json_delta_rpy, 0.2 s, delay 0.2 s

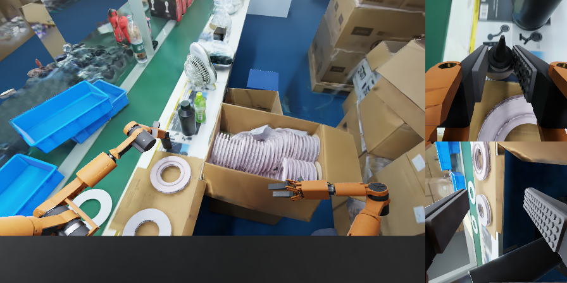R 369 -238 174, 18 87 -47, -9 -46 -88, 57. L 669 238 139, 56 -9 -82, -16 -99 0, 24. Base. Camera 59 0 924, 59 0 -81, 0 -100 0

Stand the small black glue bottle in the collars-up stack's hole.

{"right": {"grip": 0.82}, "left": {"position": {"x": -29.8, "y": -6.2, "z": 7.4}, "rotation": {"roll": 0.1, "pitch": 0.0, "yaw": 0.1}, "grip": 0.00}}
